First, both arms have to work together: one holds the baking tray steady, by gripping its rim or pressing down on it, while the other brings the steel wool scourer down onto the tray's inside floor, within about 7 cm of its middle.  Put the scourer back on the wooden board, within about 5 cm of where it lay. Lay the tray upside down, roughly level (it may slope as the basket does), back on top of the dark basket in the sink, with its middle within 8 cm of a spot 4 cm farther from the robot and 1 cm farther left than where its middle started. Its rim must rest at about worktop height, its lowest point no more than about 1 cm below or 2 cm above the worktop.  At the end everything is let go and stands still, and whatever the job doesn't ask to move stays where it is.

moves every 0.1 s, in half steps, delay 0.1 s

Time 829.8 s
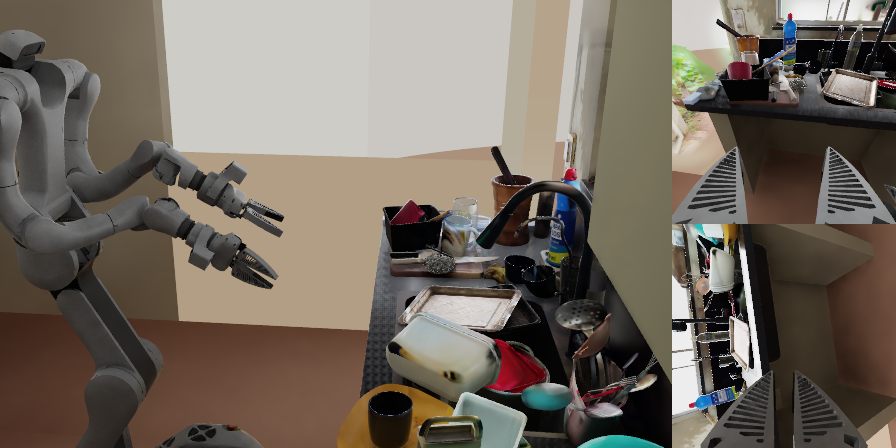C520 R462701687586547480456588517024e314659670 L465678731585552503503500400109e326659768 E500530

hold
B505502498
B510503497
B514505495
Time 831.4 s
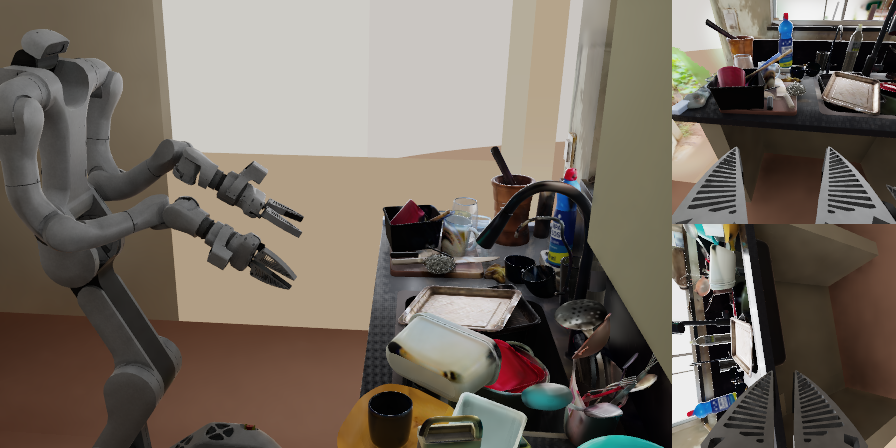C520 R475701686585547477457588519024e326659675 L479678730585552500500500400109e342659772 E500530

B521508494
B521509494
B521509494
B521509494
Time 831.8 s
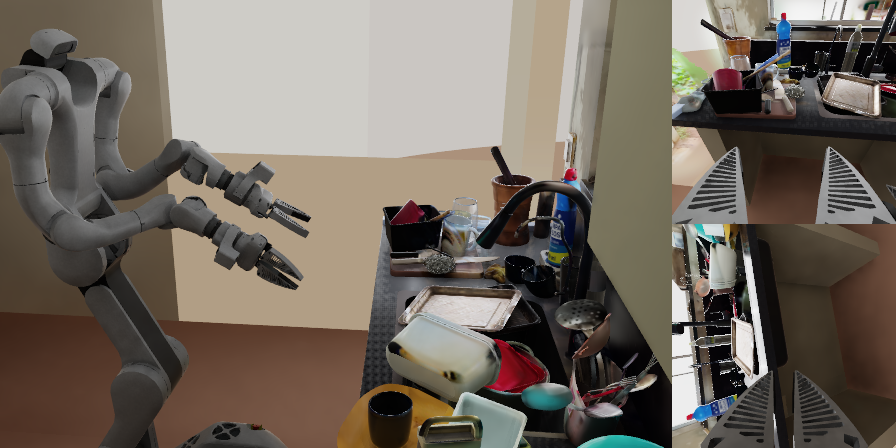C520 R478701686585547476457588519024e330659677 L483678730585552499499500400109e346659773 E500530

B520509493
B520508493
B520508493
B520508494
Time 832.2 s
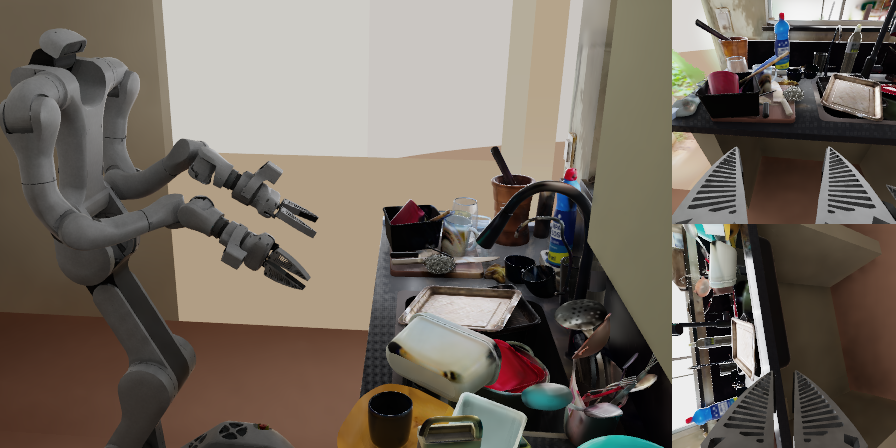C520 R483701685585547475457588520024e335659679 L489678730585552498498500400109e353659775 E500530

B521508494
B521509494
B521509494
B520509493
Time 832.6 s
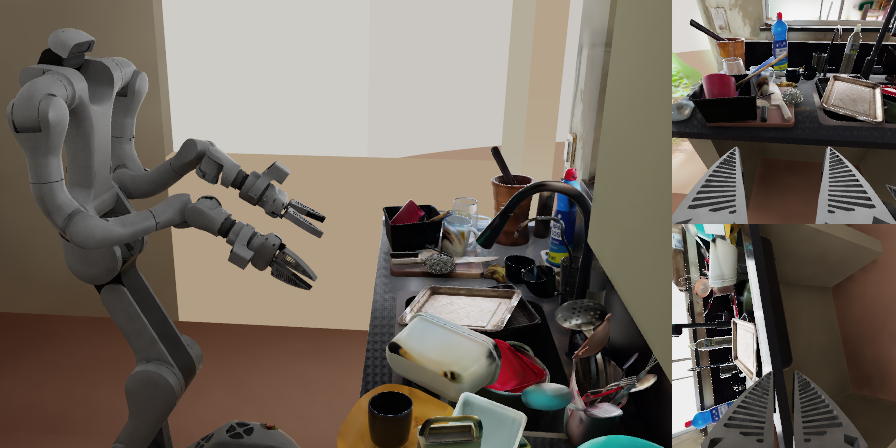C520 R487701685584547474457588521024e339659680 L493678729585552497496500400109e358659776 E500530

B520509493
B520508493
B520508494
B521508494
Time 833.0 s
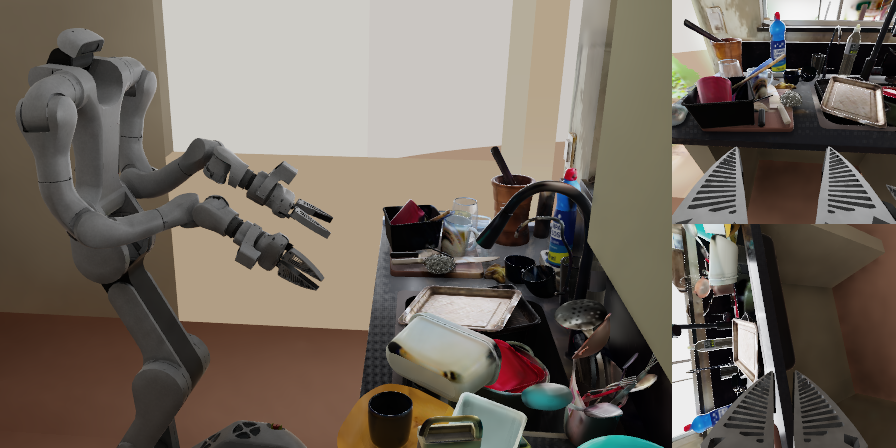C520 R492701685584547473458588521024e343659682 L498678729585552496495500400109e363659777 E500530

B521509494
B521509494
B520509494
B520509494
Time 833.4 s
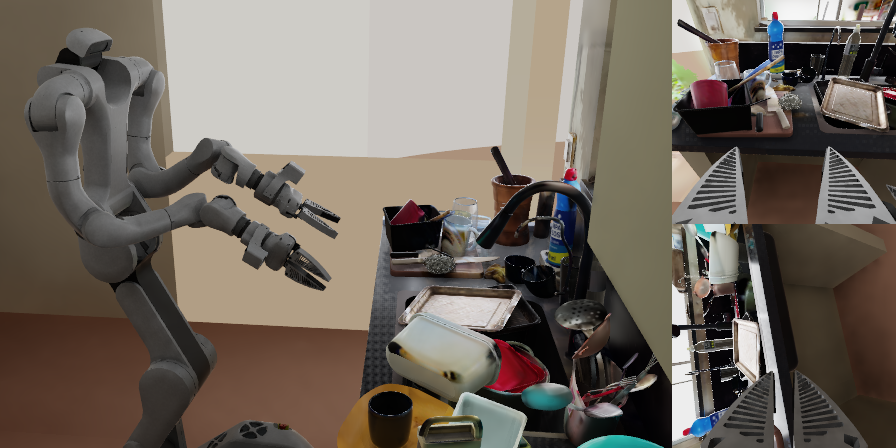C520 R497701684584547471458588522024e348659683 L504678728585552495494500400109e370659778 E500530

B520508493
B520508493
B520508493
B520509494
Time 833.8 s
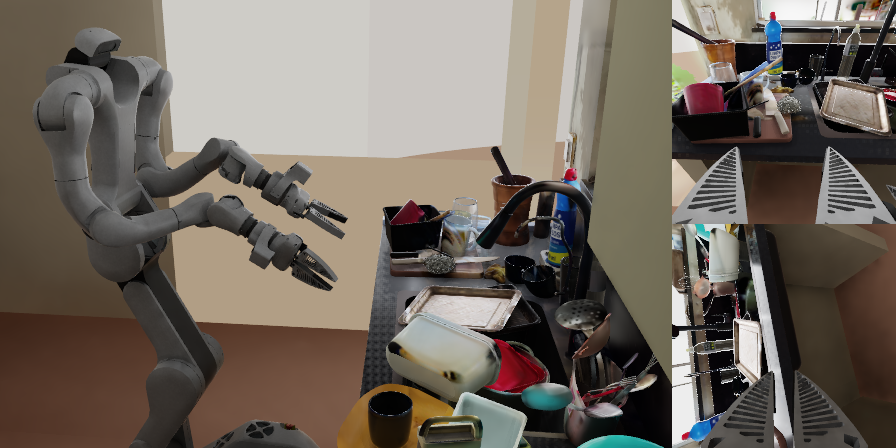C520 R501701684583547470458588522024e352659684 L508678728585552494493500400109e375659779 E500530

B520509494
B521509494
B521509493
B521508493
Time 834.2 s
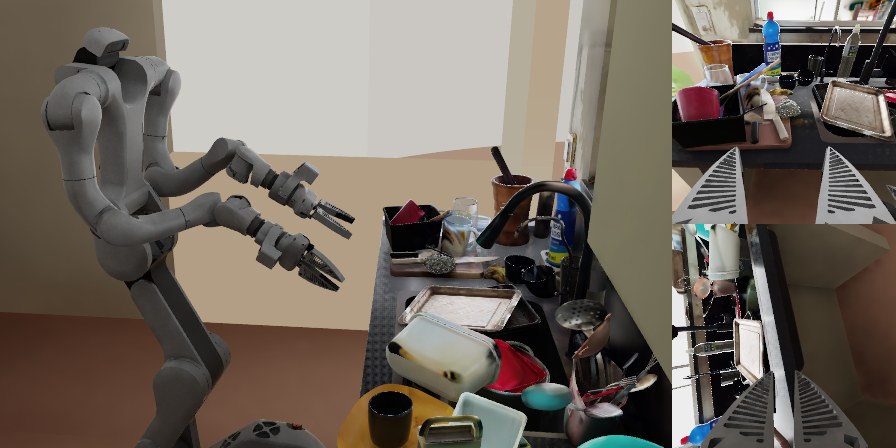C520 R506701683583547469458588523024e357659686 L514678727585552493491500400109e381659781 E500530

B520508494
B520508494
B520508494
B520509494
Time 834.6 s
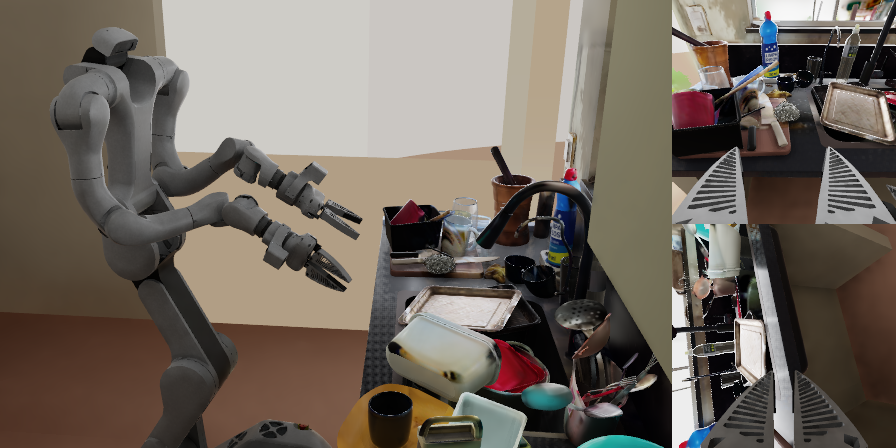C520 R510701682582547468459588523024e361659687 L519678726585552491490500401109e387659782 E500530

B520509493
B520509493
B520509493
B520509494
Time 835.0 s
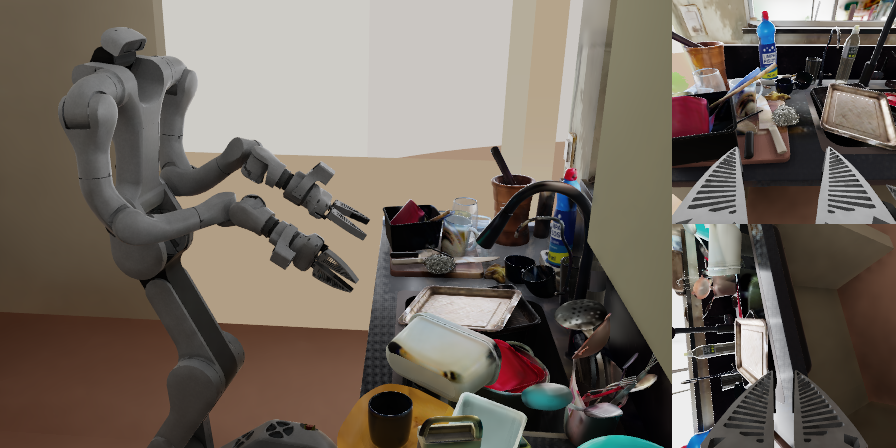C520 R515701682582547467459588524024e366659689 L524678725585552490488500401109e393659783 E500530

B520508494
B521508494
B521508494
B521509494
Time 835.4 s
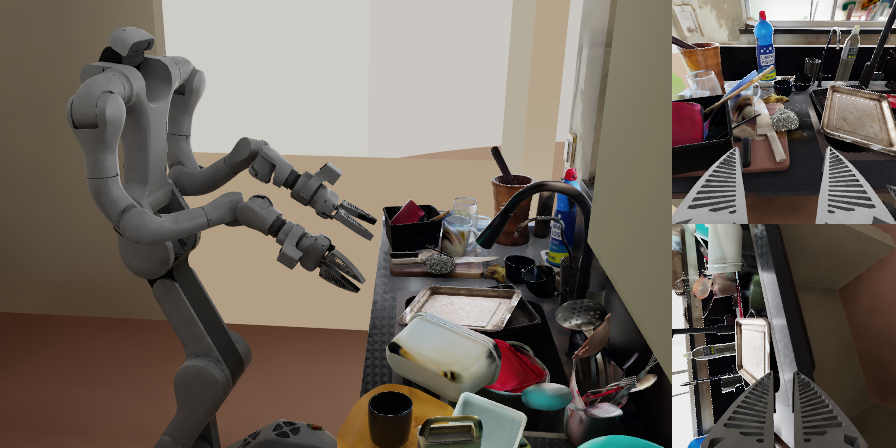C520 R518701681582547466459588524024e370659690 L528678725585552489487500401109e398659783 E500530

B520509494
B520509493
B520509493
B520509494
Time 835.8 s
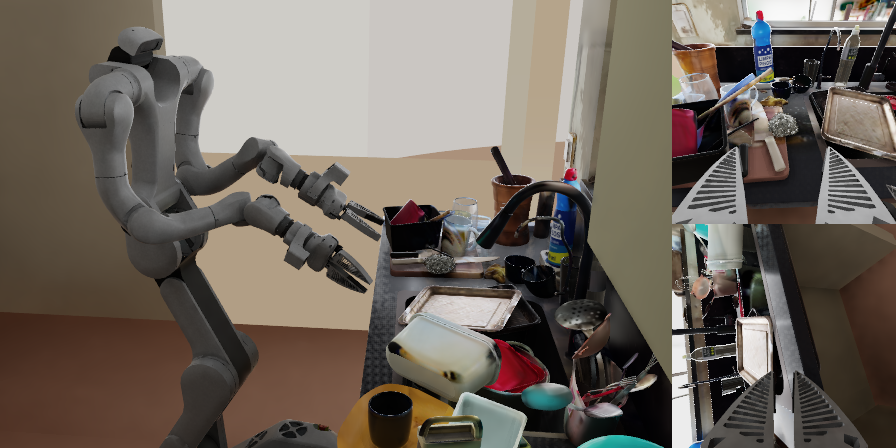C520 R523701680581547465460588525024e375659691 L534678724584552488486500401109e404659784 E500530

B520508494
B520508494
B520508493
B520509493
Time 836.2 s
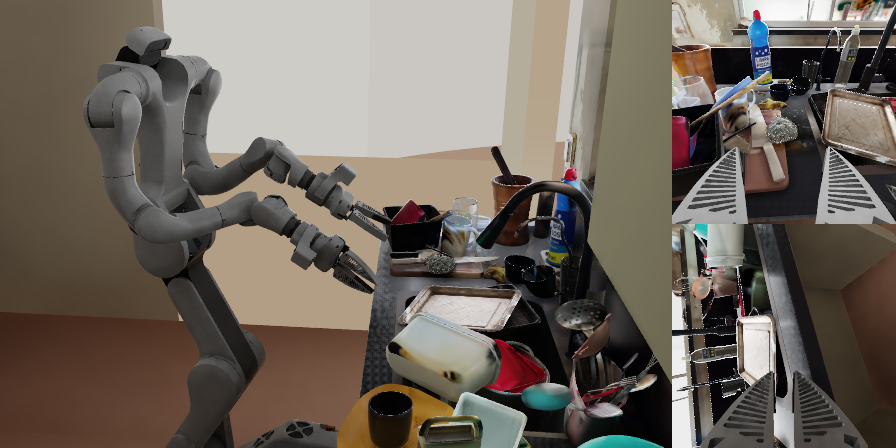C520 R528701679581547464460588526024e379659692 L539678722584552487485500401109e410659785 E500530

B520509493
B520509494
B520509494
B520509494
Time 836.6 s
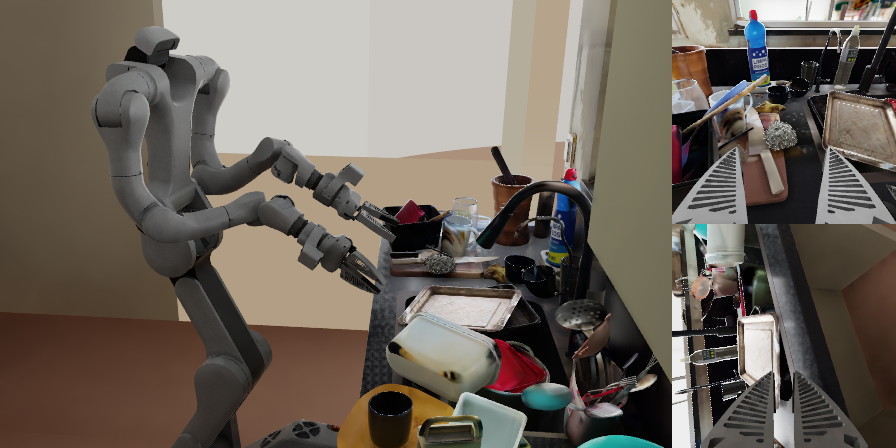C520 R532701678580547463460588526024e384659693 L544678721584552486483500401109e416659785 E500530

B520508494
B520508493
B520508493
B520509493
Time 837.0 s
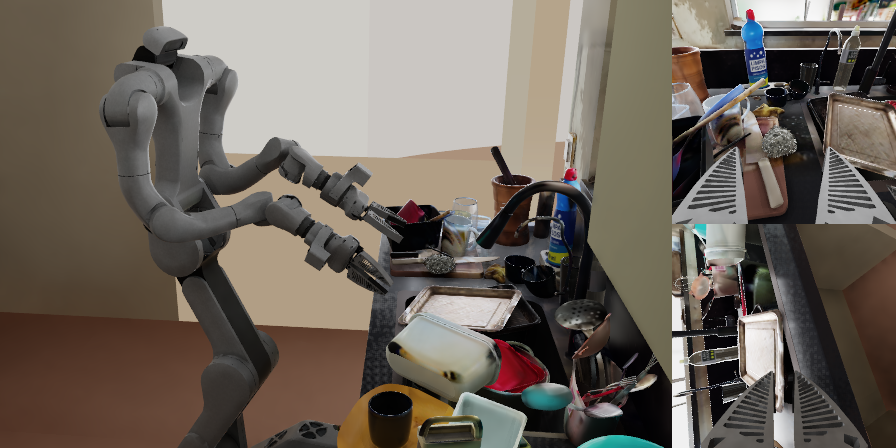C520 R536701677580547462461588527024e388659694 L549678720584552485482500402109e421659786 E500530

B516507495
B511506498
B506504499
hold
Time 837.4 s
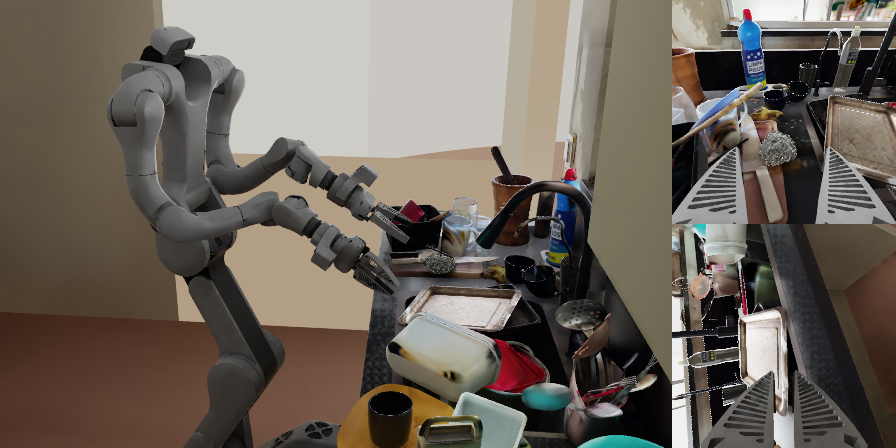C520 R540701677579547461461588527024e392659694 L553678719584552484481500402109e426659786 E500530

hold
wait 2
R504504499 L502504499
R505506496 L506510500
R509506495 L509512501501498502500
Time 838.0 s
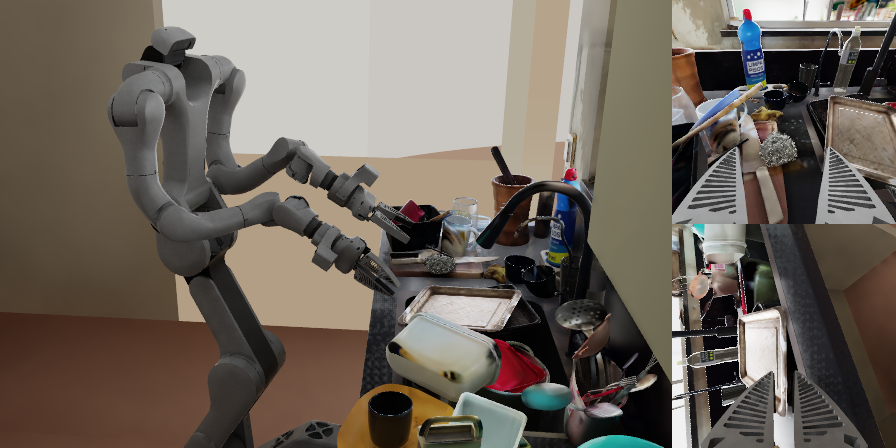C520 R540701677579547461461588527024e393659694 L553679719584552484481500402109e426659786 E500530

R509504497 L509510501
R509502497 L509508501e515500507
R511500494 L510510505e517500511
R513500494 L514510504501498502500
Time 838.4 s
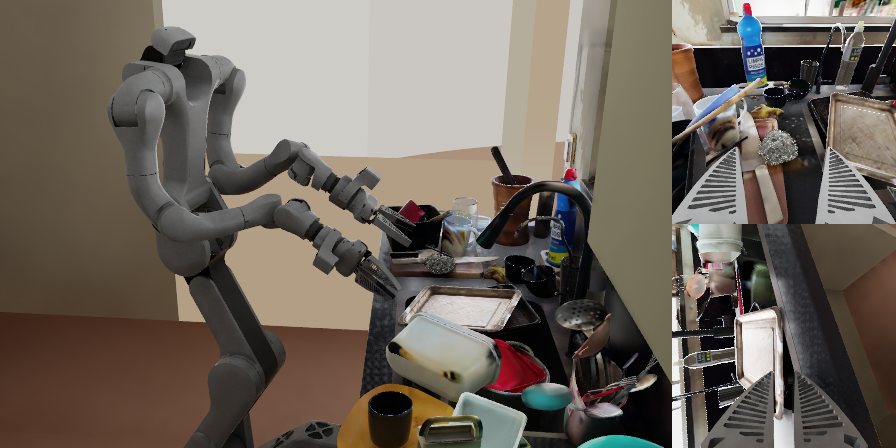C520 R541704676579548461460588527024e393659695 L554681719583553485482500402109e428659786 E500530

R513498494497502499500e510496511 L511510501
R513498494e510496511 L508510497
R512500498 L508512499
R513500494 L510510499499500503500
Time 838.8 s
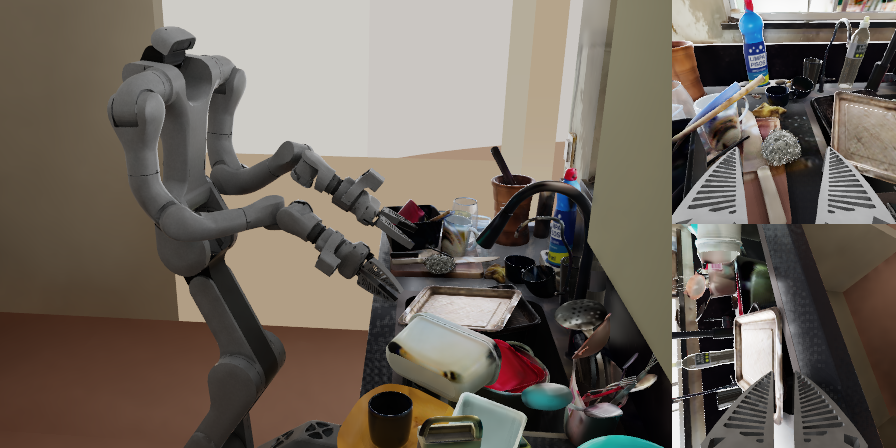C520 R542705675579547460460588526024e394658696 L556683720583554486483501401109e429659786 E500530

R511500494 L508508497
R511498494 L507510496e515498507
R511500496 L507514496499500503500e515498507
R511500496 L512510504
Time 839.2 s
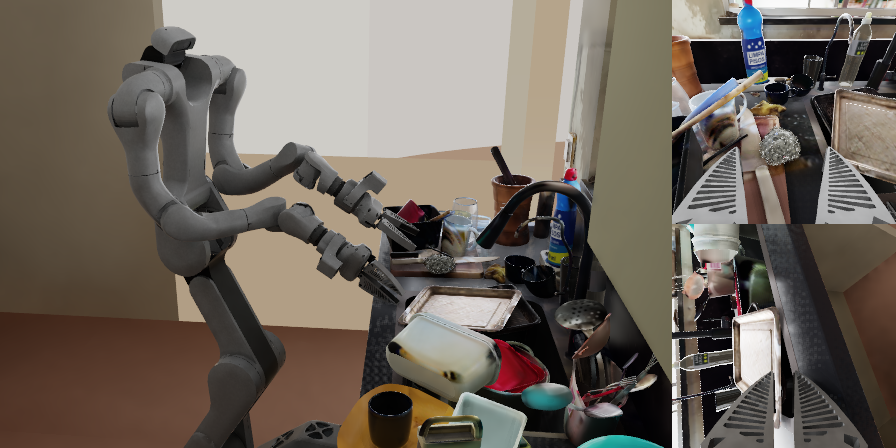C520 R543706674578547460460588526024e395658697 L557684720582555486483500401109e431659787 E500530

R509498497 L509508501
R509498495 L509510501501500502500
R509500495 L510512499
R500500500 L500500500
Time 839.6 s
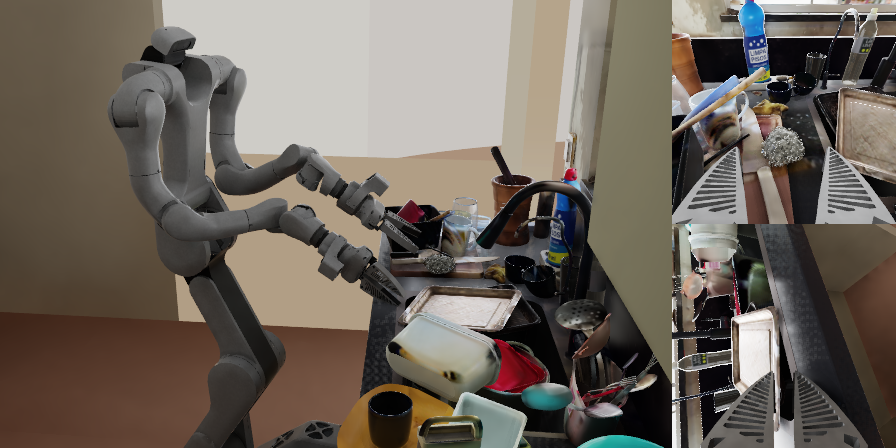C520 R544707674579547460460588526024e396658697 L558686721582555487484501401109e432659787 E500530

R500500500 L500500500
hold
L500506500
L499504498
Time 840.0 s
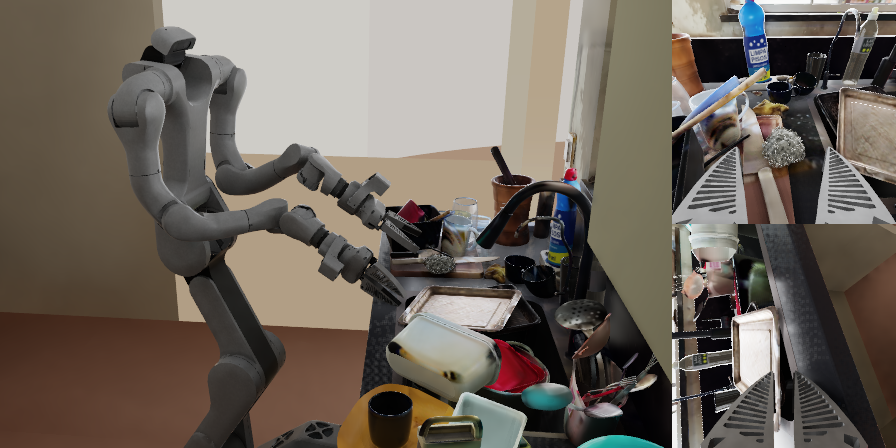C520 R544707674579547460461588526024e396658697 L559686721582556487484501401109e433659787 E500530

L499504498
R511498494 L518520496
R521496488 L533534493501502502500
R533496485 L542534494
R538496483 L544532493499502503500
R531496485 L542532494
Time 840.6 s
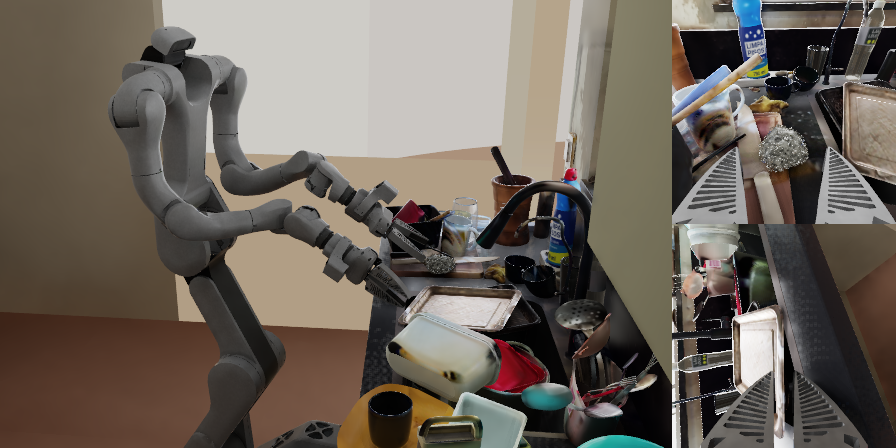C520 R548707672579547460461588526023e399657697 L565693720581557486483501402109e437658788 E500530

R521496488 L538526493499502503500
R514496493 L528518495
R513496495 L524512496
R513494495 L522512497
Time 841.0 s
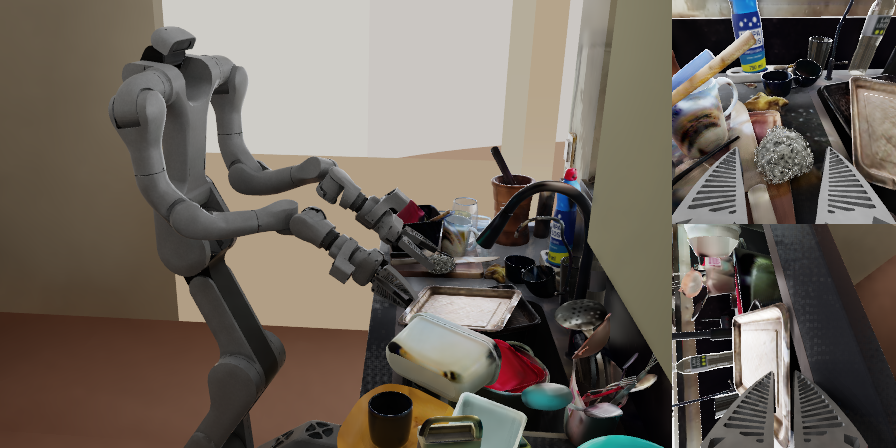C520 R552707670579547460461588526024e402656696 L571698719580558485482501402109e442656787 E500530

R513494495 L520512497
R511496496 L518510498501502502500
R509496497 L516508499
R509494497 L512506498
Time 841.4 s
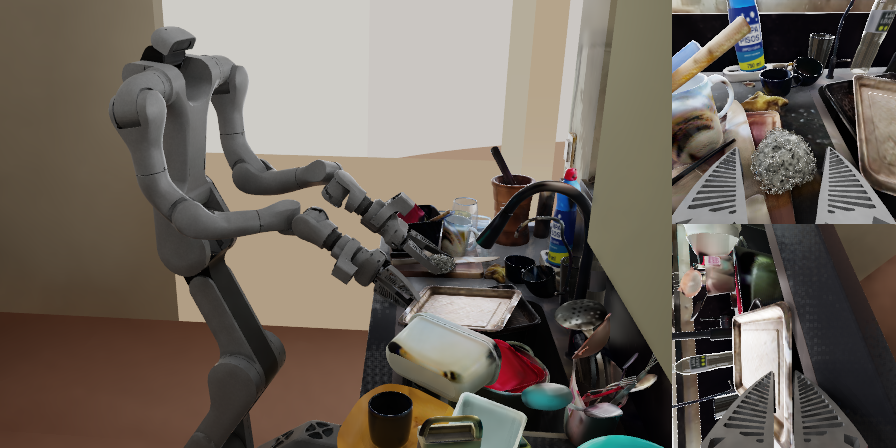C520 R553707670579547460461588526024e404656696 L574701719579559485481501402109e445655787 E500530

R513494494 L506506498
R516494492 L504500499
R516494492
R511494496502500499495 L504498499498500501495
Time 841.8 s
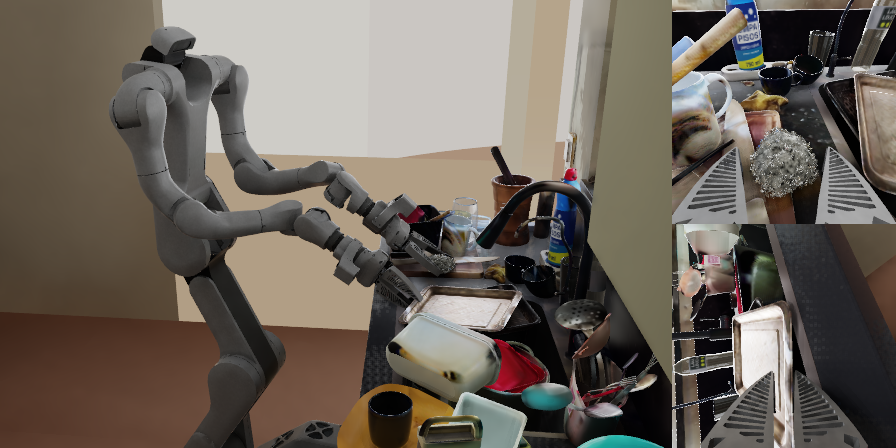C520 R554708669579547460461588526024e405656696 L575702718579559485481501402109e446655787 E500530

R508492497502500499495 L504498499498500501495
R506492498499500498490 L502500499500500500490
R506494498499500498491 L500502500500500500490
R504494499500500500493 L500500500500500500490
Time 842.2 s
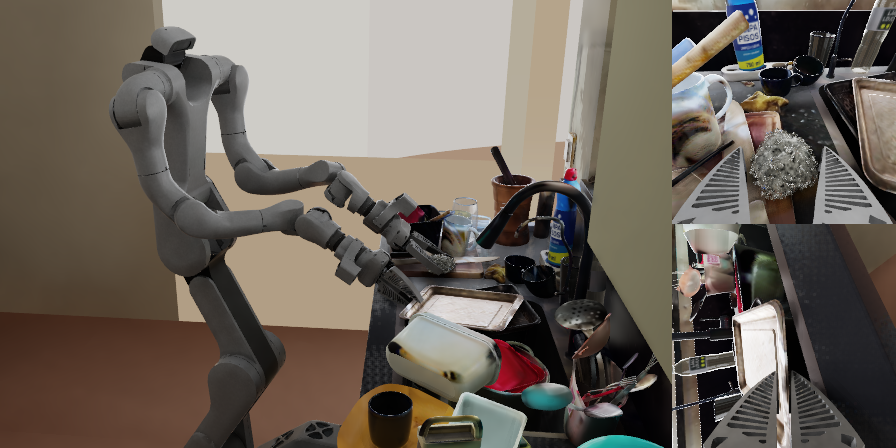C520 R555707668579547460461588527013e406656696 L575701718579559485481500402098e446655787 E500530

R504496499500500500495 L500500500500500500490
R504494499499500498495 L500500500500500500490
R502496499499500498495 L500500500500500500490
R500500500500500500505 L500500500500500500490
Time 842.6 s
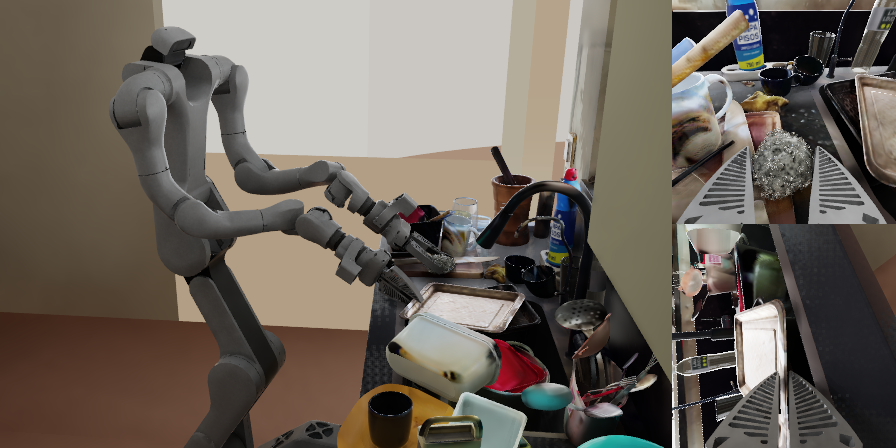C520 R555706668579547460461588527010e406656696 L575701719579559485481501402081e446655787 E500530

L500500500500500500490
L500500500500500500490
L500500500500500500490
L500500500500500500490
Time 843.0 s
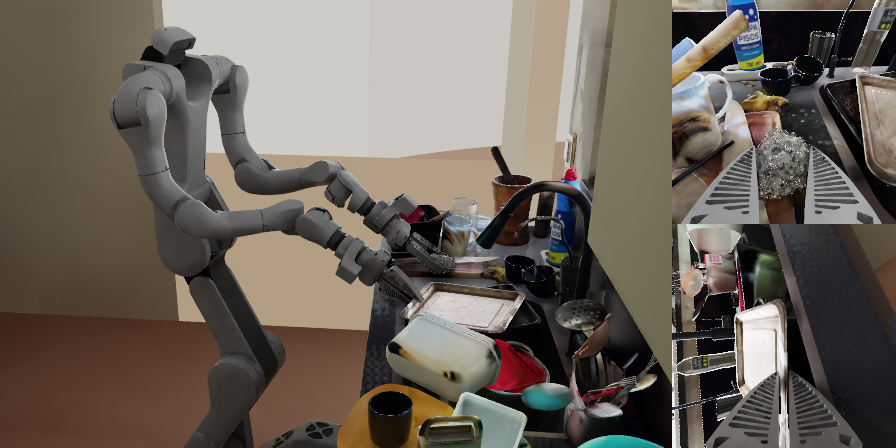C520 R556706668579547460461588527009e406656696 L575701719579559485481501402067e446655787 E500530

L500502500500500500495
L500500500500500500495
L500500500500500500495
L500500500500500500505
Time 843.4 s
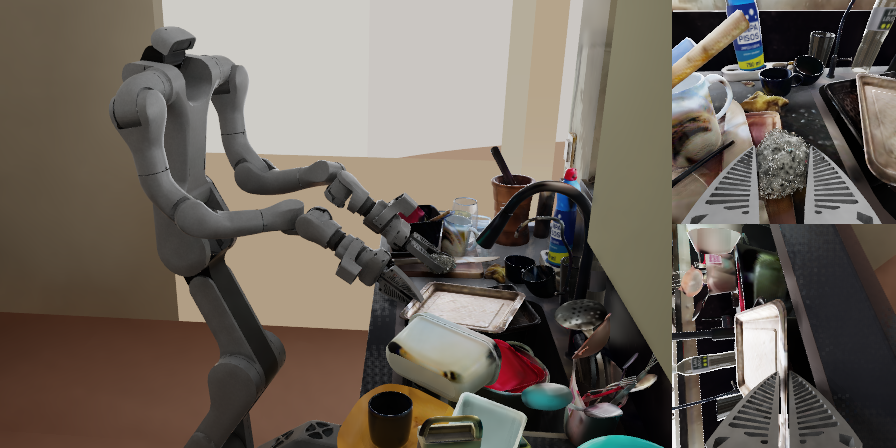C520 R556706668579547460461588527009e406656696 L575701719579559485481501402067e446655787 E500530

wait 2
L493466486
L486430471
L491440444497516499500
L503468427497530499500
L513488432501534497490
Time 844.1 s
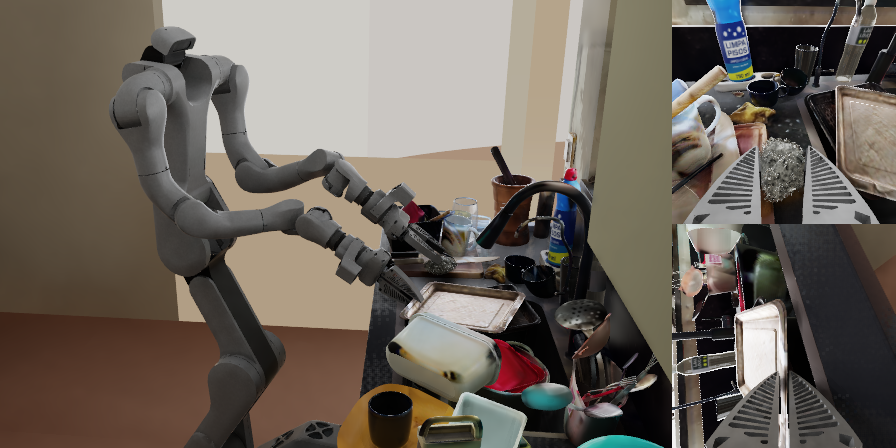C520 R556706668579547460461588527009e406656696 L573692710578559478474499404060e449654785 E500530

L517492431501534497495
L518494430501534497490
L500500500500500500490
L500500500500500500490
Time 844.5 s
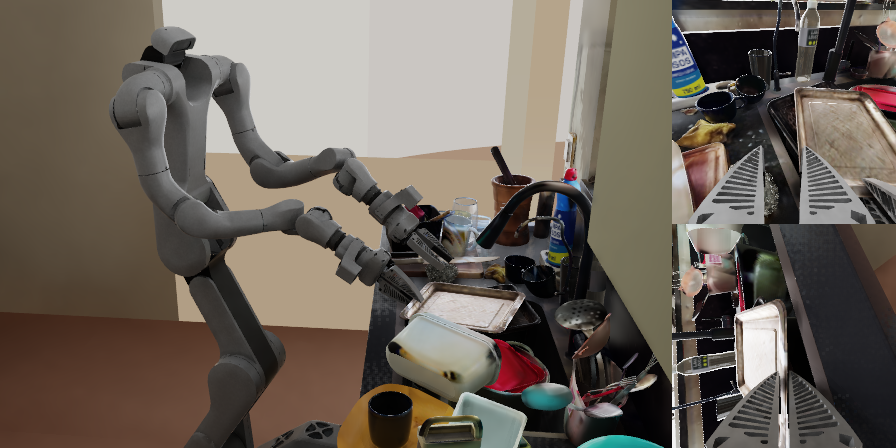C520 R556706668579547460461588527009e406656696 L574691696571558461453499412050e458650790 E500530

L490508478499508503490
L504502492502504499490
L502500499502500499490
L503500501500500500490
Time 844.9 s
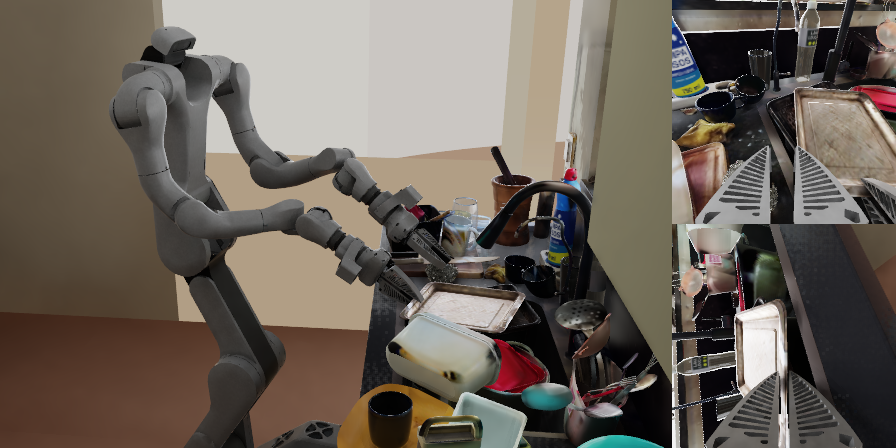C520 R556706668579547460461588527009e406656696 L574691696571558461453499412029e458650790 E500530

L503500503500500500490
L503500501500500500490
L503500501500500500491
L503500501500500500493
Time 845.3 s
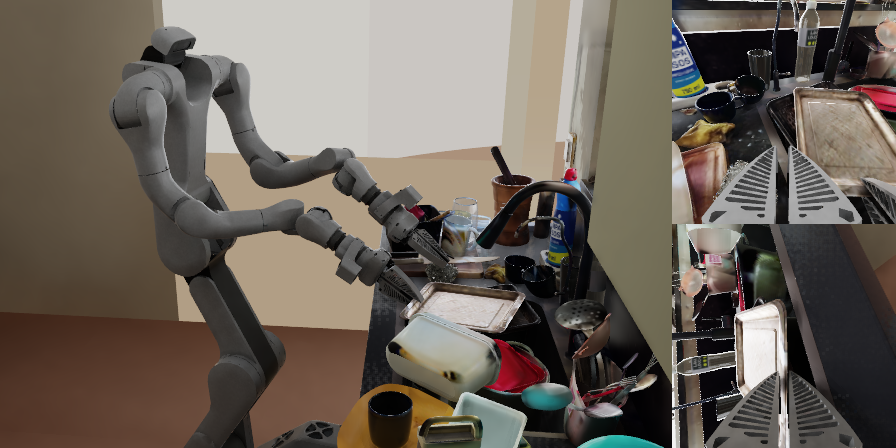C520 R556706668579547460461588527009e406656696 L574691696571558461453499412012e458650790 E500530

L502500499500500500495
L503502501500500500495
L501500502
hold
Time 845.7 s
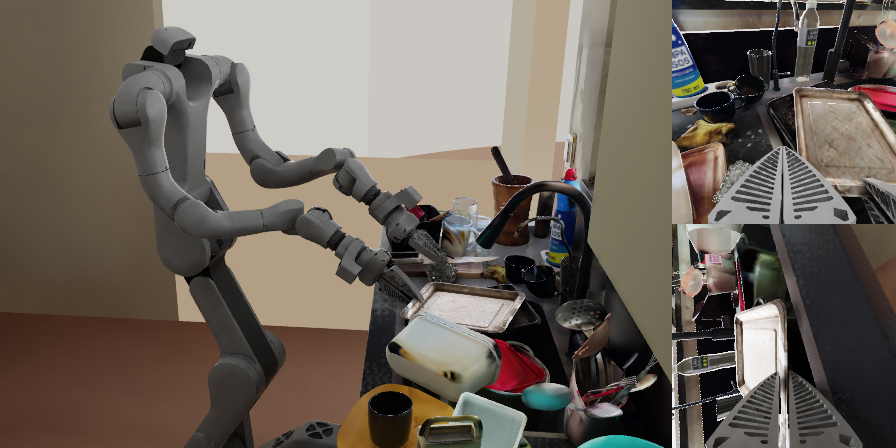C520 R556706668579547460461588527009e406656696 L574691696571558461452499412000e458650790 E500530

hold
L500500500500500500505
L484504520500490500540
L468506543503480501540
L457512547503478501540
L462512536501480502540
L469510532501484502530
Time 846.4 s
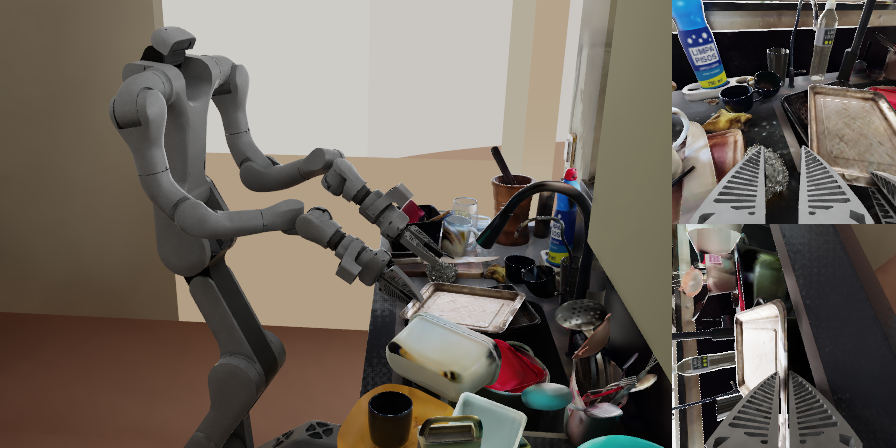C520 R556706668579547460461588527009e406656696 L569691704576558471464500407055e450654788 E500530

L482504517501492502513
L486504515501492502532
L488504519502492499530
L484506516502492499515
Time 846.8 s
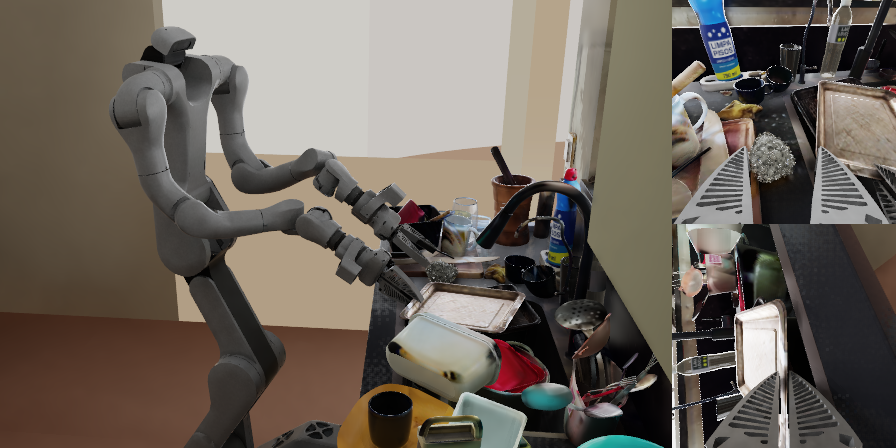C520 R556706668579547460461588527009e406656696 L566692708577559476471500404096e444656786 E500530

L487504513500494500500
L488500508500494500500
L491500511500494500500
L491500510500494500500
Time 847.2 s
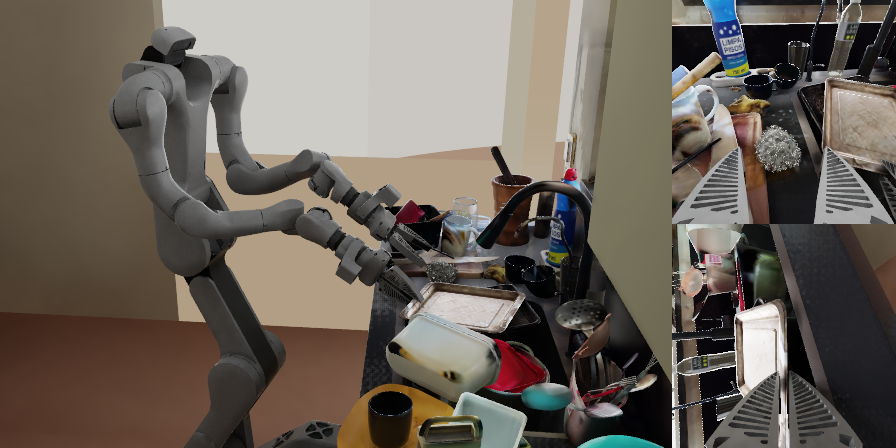C520 R556706668579547460461588527009e406656696 L564693711578559480475500403104e441657786 E500530

L491500511
L496500506e501500504
hold
hold
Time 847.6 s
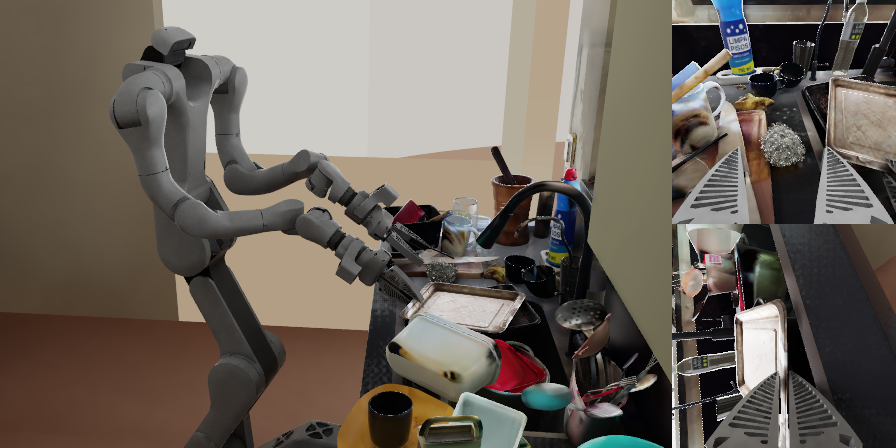C520 R556706668579547460461588527009e406656696 L562693713579559482477500403104e439657786 E500530

L499498496
L499498496
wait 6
L511510496512506498500
L523518494526514495500
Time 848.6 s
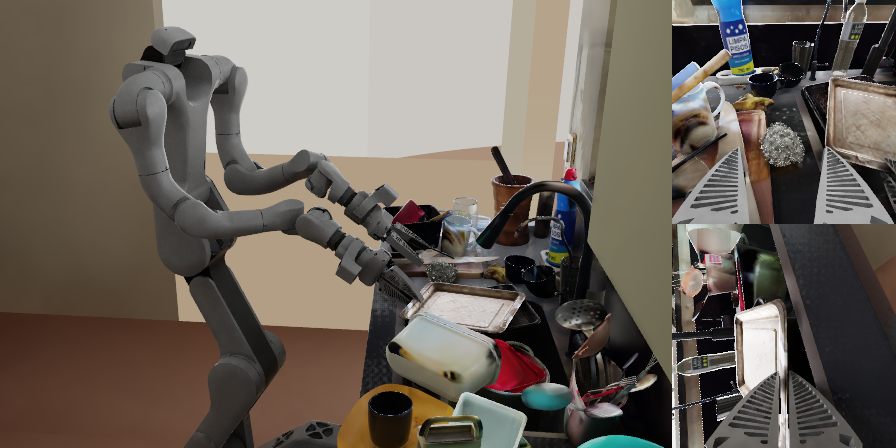C520 R556706668579547460461588527009e406656696 L562693712579559482477500403104e439657786 E500530

L532526500532518495496
L535526503532518495500
L535524505532516493495
L535522505530516494500
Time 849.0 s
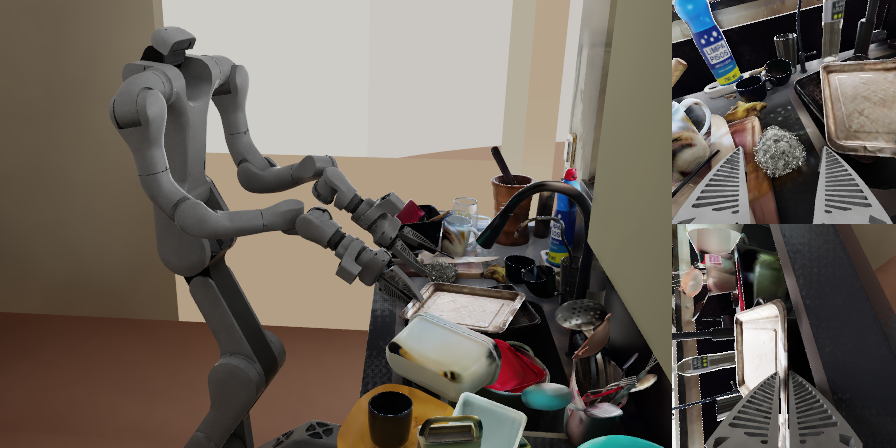C520 R556706668579547460461588527009e406656696 L567697710579559484465521409099e451653788 E500530

L523514507518508498500
L522512509508502499500
L518516504
L520516502
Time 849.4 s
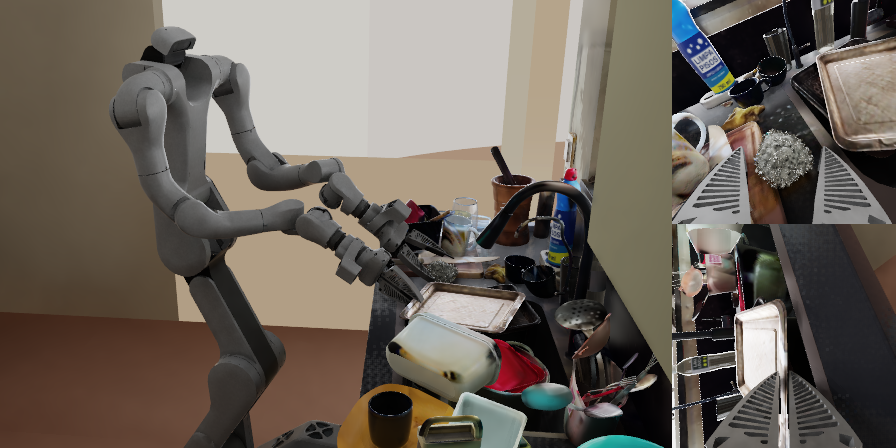C520 R556706668579547460461588527009e406656696 L572700710579560485461531413098e457650788 E500530

L513508502
L511508501
L511510501
L513510502
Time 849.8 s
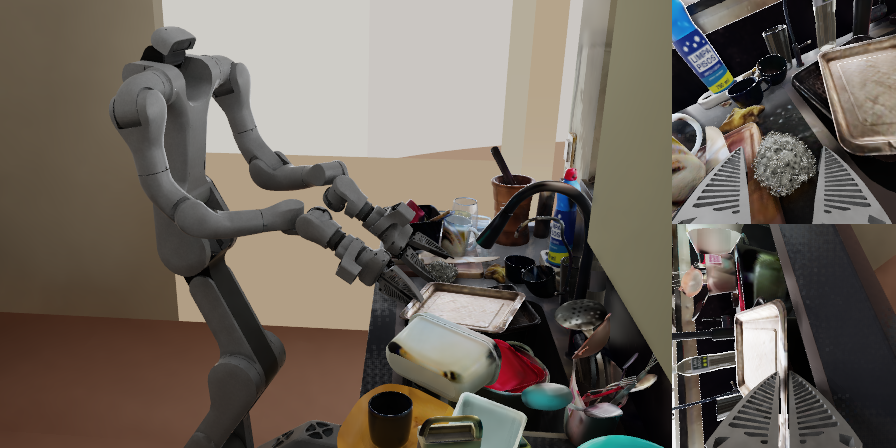C520 R556706668579547460461588527009e406656696 L574702709579560486461531414098e459649788 E500530

L513510502
L513510502
L507508502502500499495
L503504501502500499495
